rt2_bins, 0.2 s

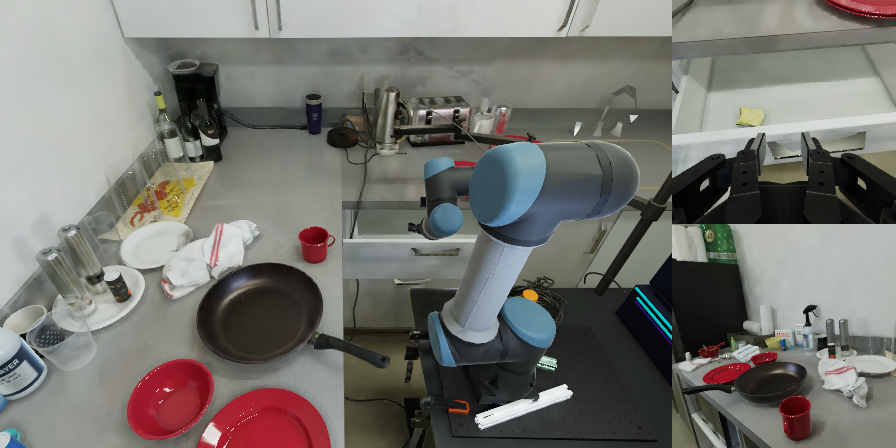R 143 -392 56, -6 -71 -71, -100 9 -1, 32. Camera 408 510 801, 2 -78 -62, -100 -2 0

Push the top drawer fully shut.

0 121 128 89 128 128 128 158
